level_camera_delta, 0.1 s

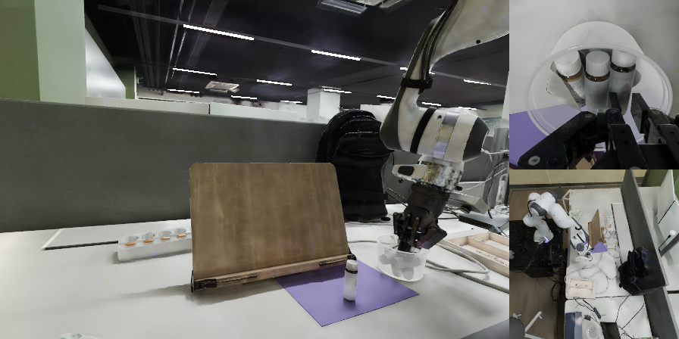R 369 251 569, -29 96 -5, 17 0 -99, 19. Camera 311, 1 11 99, 100 -4 0

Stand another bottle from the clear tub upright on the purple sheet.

R504514505500499500500
